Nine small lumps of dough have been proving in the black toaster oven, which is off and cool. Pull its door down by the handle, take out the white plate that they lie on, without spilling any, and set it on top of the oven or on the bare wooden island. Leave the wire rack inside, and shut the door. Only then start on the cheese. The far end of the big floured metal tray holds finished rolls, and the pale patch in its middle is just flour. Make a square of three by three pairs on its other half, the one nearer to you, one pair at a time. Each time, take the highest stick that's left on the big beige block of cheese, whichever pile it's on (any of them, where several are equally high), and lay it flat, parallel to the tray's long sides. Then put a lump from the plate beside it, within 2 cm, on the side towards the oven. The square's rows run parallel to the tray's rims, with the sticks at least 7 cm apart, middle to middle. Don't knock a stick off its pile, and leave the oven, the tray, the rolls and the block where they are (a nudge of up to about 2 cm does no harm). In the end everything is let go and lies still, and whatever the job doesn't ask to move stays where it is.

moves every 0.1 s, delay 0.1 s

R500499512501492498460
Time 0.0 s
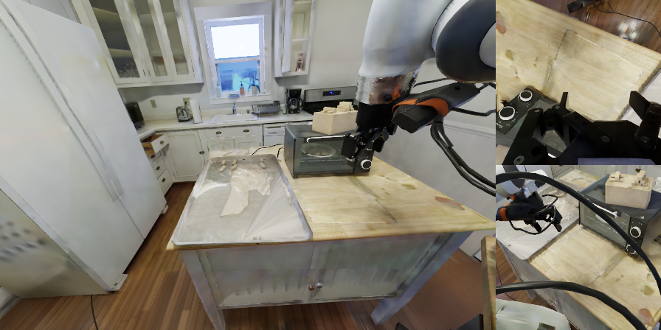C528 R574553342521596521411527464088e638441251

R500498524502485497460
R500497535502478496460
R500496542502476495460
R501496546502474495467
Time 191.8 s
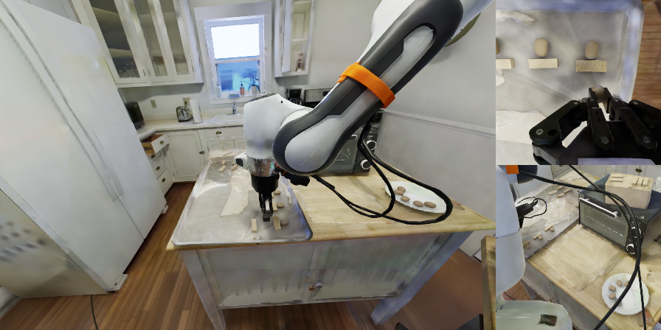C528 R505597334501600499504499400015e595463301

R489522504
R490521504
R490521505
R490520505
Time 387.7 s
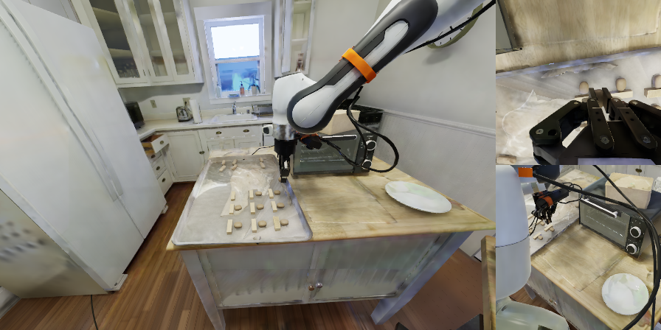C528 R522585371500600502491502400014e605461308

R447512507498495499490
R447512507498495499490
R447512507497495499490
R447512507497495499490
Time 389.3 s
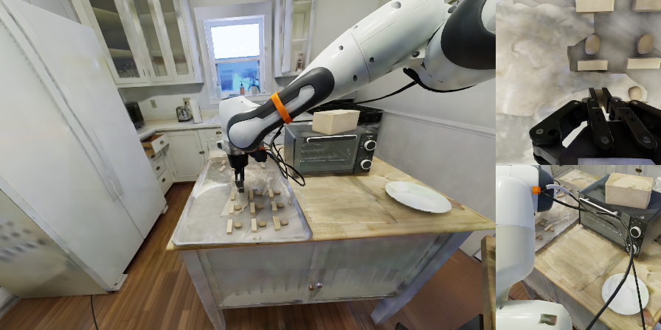C528 R484597373500600501502501400014e582492316

R499521504
R499521504
R499521504
R499518504
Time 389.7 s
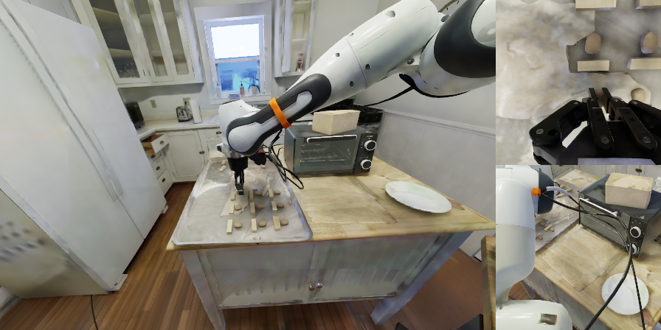C528 R483600373500600500502500400014e581494316

R499515504
R499513504
R500512504
R500511504
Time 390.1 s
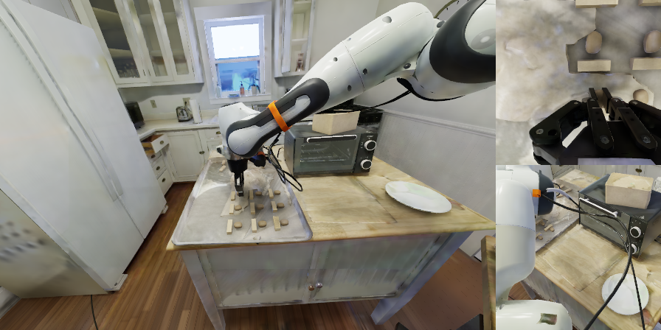C528 R483602374501600500502500400014e581496317

R500508503
R500504502
hold
hold
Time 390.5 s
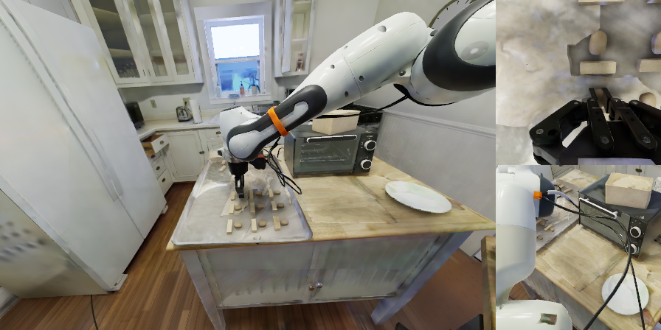C528 R483605375500600500502500400014e580498317

hold
hold
hold
hold
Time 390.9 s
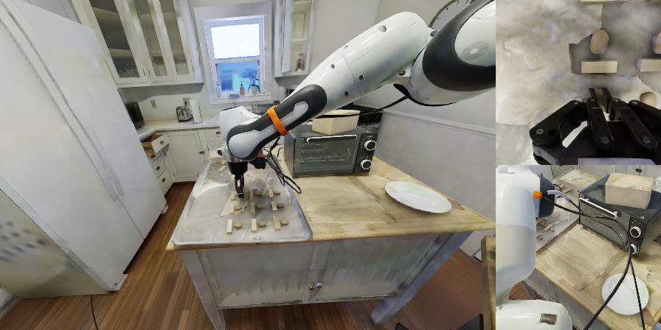C528 R483605375500600501503501400014e580498317

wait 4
R501499499499500500540
R501499499499500500540
R501499499499500500540
R501499499499500500540
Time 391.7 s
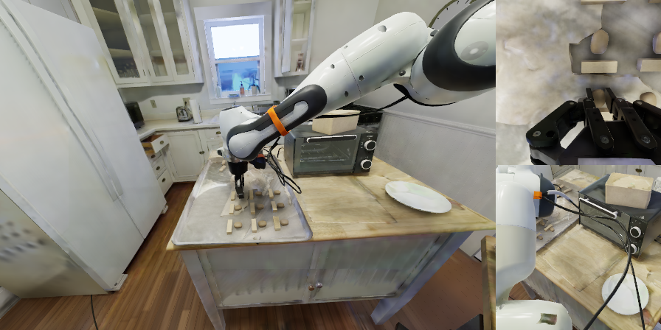C528 R483605375500600501503501400032e580498317

R501499499499500500540
R501499499499500500540
R501499498499500500538
R500499498499501500529
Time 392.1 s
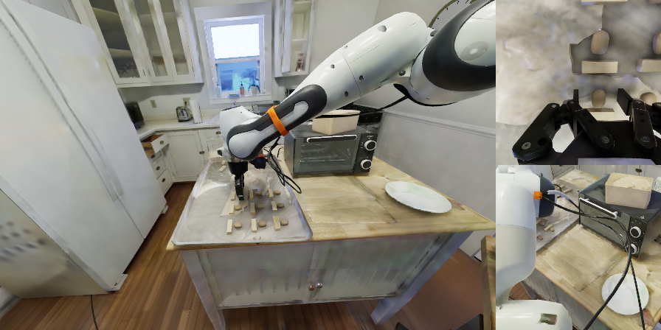C528 R483605375500600501503501400068e580498317

R500499498499501500520
R500499498499501500511
R500499498
R500500498
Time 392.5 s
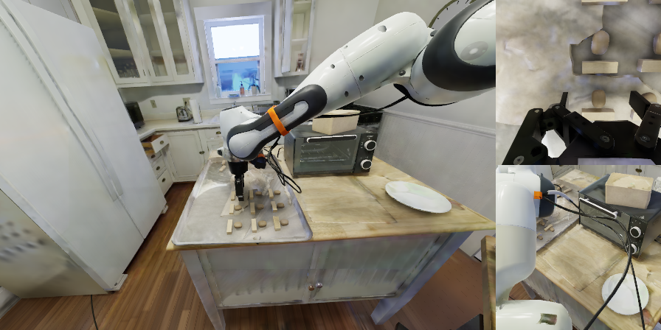C528 R483604375500600500503500400088e580498317

hold
hold
hold
hold
hold
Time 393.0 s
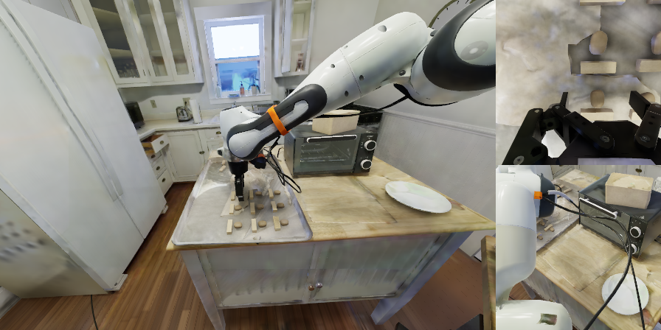C528 R483604374500600499503499400088e581497317

hold
R500485500
R500470500
R500456500
R501448500
R502446500
R503448499
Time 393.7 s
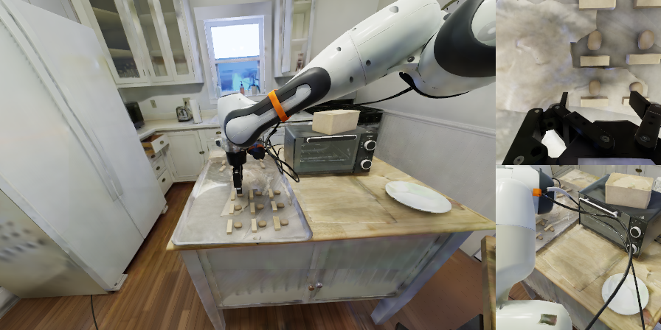C528 R482591375500600499502499400088e582493316

R503450499
R503452499
R503467500
R502482500
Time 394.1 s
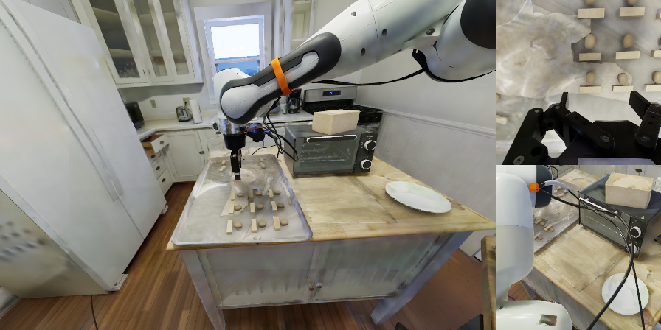C528 R483576374500600500501500400088e584487314

R502494501
R502501501
R501502501
R501502501
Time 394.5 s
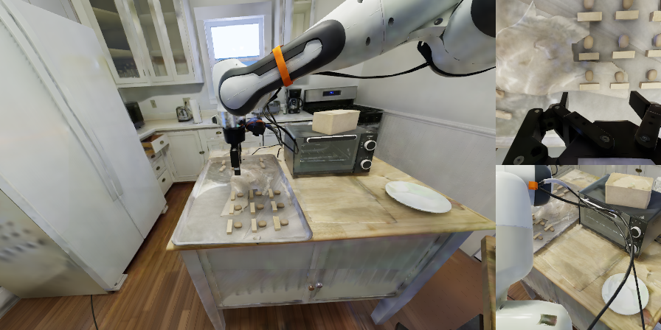C528 R483574374500600500501500400088e584485314

R501502501
R501502501
R500502500
R500502500
hold
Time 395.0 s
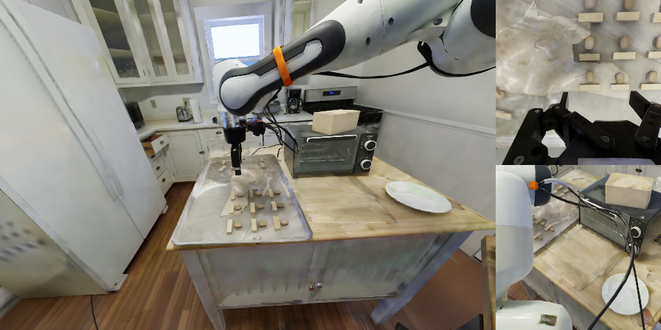C528 R483575374501600499502499400088e584485314

hold
hold
hold
hold
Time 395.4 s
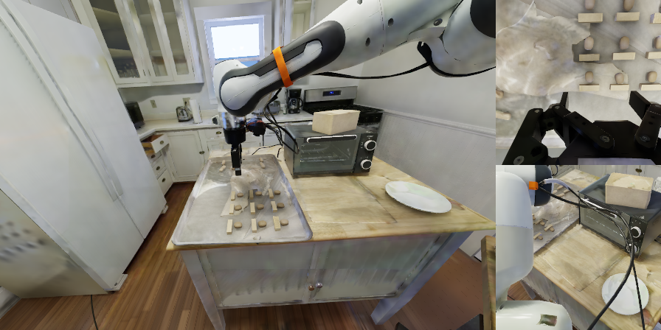C528 R483575374501600499502499400088e584485314

hold
hold
hold
hold
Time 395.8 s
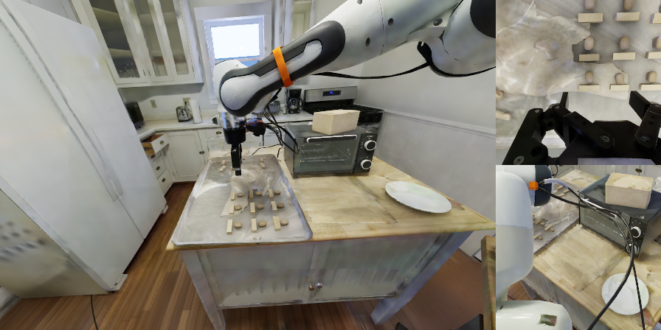C528 R483575374501600499502499400088e584485314

hold
hold
hold
hold
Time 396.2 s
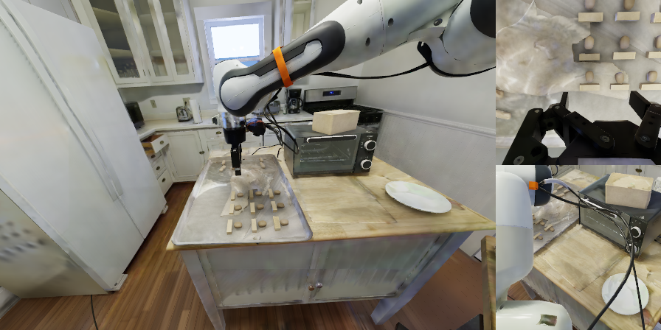C528 R483575374500600500502500400088e584485314

done
